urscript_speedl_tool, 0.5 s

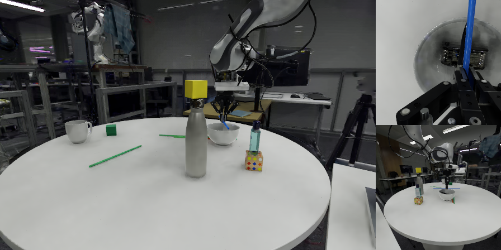R 164 212 899, -1 100 -1, -100 -1 0, 7. Camera 328, 0 26 97, 100 -1 0

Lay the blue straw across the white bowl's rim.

speedl(in_tool([-0.016, 0.010, 0.027, 0.00, 0.00, 0.00]), a=5)
rq_move(255)
